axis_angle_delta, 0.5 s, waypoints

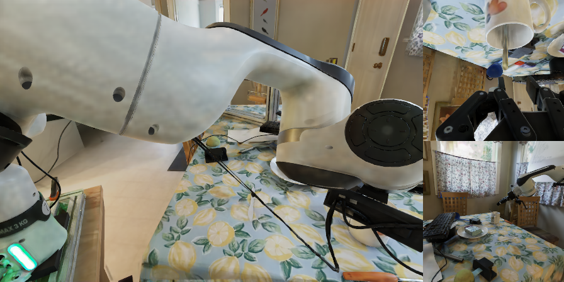R 774 -340 187, 76 25 -61, -30 95 1, 36. Camera 289 -526 482, 35 83 -43, 91 -41 -6

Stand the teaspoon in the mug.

position: 0.0 -0.2 0.4; rotation: -0.81 -0.53 -0.24 0.6; gripper: 3.6
